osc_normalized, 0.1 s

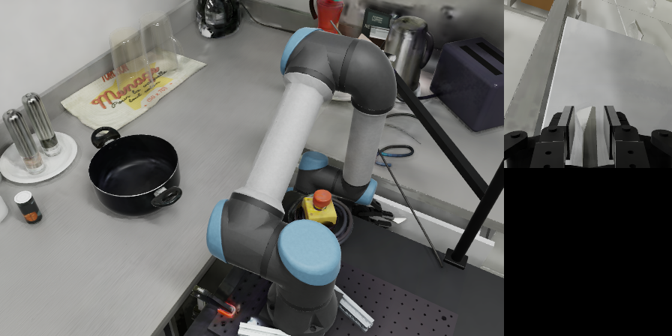R 446 -67 -69, 37 -92 -13, -33 0 -94, 22. Camera -472 -156 981, 61 36 -71, 51 -86 0

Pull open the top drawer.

[-0.019, -0.035, 0.007, -0.046, 0.071, -0.035, 0.48]
